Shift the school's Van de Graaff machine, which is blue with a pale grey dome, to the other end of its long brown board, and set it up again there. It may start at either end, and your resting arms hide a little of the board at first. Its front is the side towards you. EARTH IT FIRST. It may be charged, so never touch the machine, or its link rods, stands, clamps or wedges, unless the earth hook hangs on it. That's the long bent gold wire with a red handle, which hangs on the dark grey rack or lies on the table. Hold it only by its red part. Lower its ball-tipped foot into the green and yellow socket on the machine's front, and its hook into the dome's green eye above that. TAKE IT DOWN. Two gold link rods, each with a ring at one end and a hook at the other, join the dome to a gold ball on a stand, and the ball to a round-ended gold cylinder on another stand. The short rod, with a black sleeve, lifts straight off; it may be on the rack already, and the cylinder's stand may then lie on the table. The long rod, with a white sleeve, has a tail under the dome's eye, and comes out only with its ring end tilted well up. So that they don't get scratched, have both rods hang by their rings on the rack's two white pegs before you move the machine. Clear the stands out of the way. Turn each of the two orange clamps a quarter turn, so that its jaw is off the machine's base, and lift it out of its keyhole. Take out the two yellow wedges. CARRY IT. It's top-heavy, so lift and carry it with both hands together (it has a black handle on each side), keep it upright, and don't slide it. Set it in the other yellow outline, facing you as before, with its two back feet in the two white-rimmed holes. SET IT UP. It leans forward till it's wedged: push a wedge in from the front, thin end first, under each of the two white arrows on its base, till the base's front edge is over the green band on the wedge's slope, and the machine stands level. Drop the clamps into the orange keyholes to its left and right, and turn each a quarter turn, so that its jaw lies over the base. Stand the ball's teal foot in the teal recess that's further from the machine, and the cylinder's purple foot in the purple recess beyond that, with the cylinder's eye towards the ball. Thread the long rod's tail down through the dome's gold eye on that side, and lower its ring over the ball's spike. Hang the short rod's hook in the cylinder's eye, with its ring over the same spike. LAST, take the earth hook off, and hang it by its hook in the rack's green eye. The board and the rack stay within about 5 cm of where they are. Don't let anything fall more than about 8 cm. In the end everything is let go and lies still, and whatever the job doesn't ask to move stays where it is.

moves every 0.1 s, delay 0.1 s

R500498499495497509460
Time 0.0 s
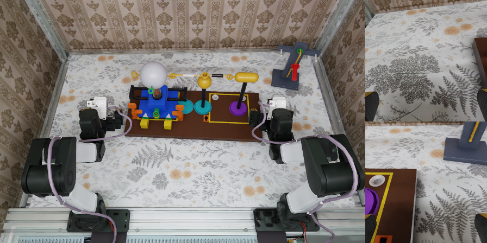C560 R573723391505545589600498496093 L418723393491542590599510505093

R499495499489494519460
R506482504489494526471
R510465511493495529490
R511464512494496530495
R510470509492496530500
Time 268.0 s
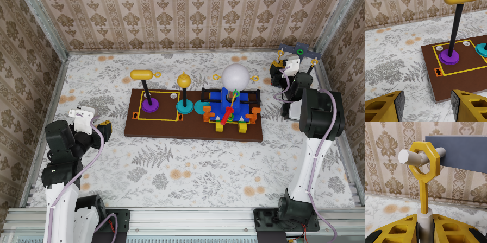C560 R584710440477503597597502523010 L429691363524542588597500474044

R499500499500500500490
R500499499501500500490
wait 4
R492500496500489500490
R484501493499477500490
R486501493499472500490
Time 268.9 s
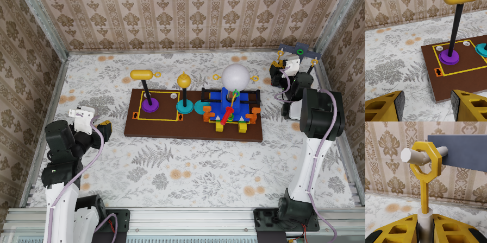C560 R584710439472503596596502528010 L429691363524542588597500474044

R489502494499470500490
R496503498499477500490
R501505502498484500490
R500506502497490500490
R499505501497494501490
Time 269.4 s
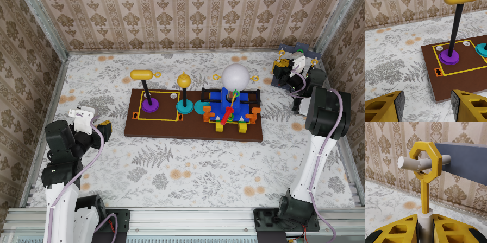C560 R584709439448501586586500552010 L429691363524542588597500474044

R498505500497497501490
R498505500498498501490
R499505501
R500505501
R500503502
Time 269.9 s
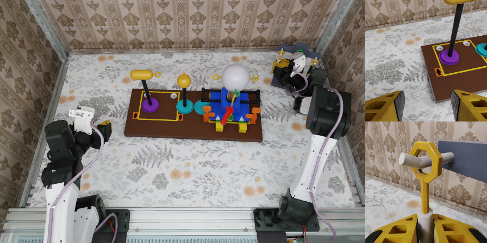C560 R583710438445501583584501555010 L429691363523542588597500474044

hold
hold
hold
hold
R501501500499501500518
R501501500499501500518
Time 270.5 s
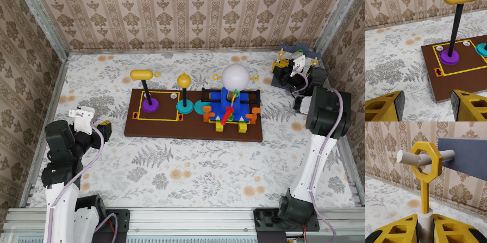C560 R583710439444502583583501556011 L429691363523542588597500474044

R501501500499501500515
hold
hold
hold
hold
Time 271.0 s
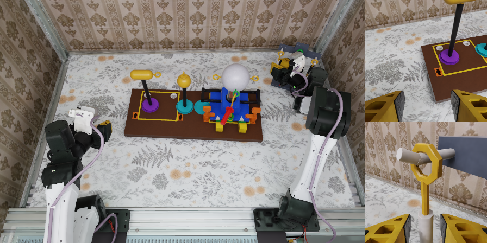C560 R583710439444502583583501556027 L429691363523542588597500474044

hold
R506490502502510500500
R512481504504519500500
R513481504504526500500
R514476503505529500500
R514473502507530500500
R514472501508530500500
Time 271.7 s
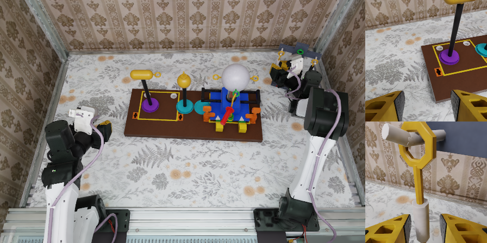C560 R585713439461507592592503539027 L429691363523542588597500474044

R512471499509529499500
R507469498510526499500
R497474499509519499500
R491480500508512499500
R493479499509507499500
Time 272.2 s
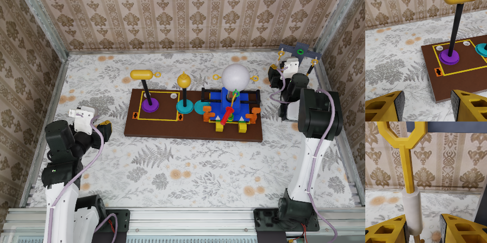C560 R586716440489511599599502511027 L429691363523542588597500474044

R497477498509504499500
R499477497509503500500
R497477497509502500500
R496477497509501500500
R496477497509501499500
